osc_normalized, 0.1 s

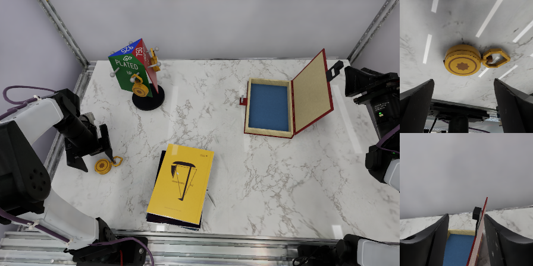R 417 -328 282, 96 13 26, 21 -93 -29, 47. L 245 395 45, -5 -2 -100, 42 -91 -1, 81. Camera -3 24 704, 48 7 -87, 5 -100 -5

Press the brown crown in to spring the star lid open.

[0.000, 0.000, 0.000, 0.000, 0.000, 0.000, -0.04, 0.000, 0.000, 0.000, 0.000, 0.000, 0.000, -0.86]
